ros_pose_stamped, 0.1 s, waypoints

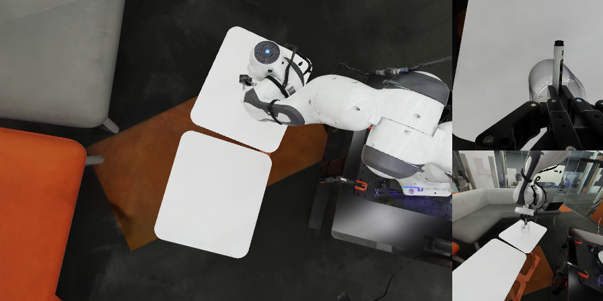R 562 -160 119, -1 1 -100, 99 15 -1, 10. Camera 584 212 1453, 2 -9 -100, -97 -24 0
pose: {position: {x: 0.5616, y: -0.1596, z: 0.1187}, orientation: {x: -0.650, y: -0.760, z: 0.000, w: 0.006}}
gripper: {position: 0.0096}

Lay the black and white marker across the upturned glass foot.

pose: {position: {x: 0.5713, y: -0.1739, z: 0.1052}, orientation: {x: -0.642, y: -0.767, z: -0.003, w: 0.000}}
gripper: {position: 0.0000}
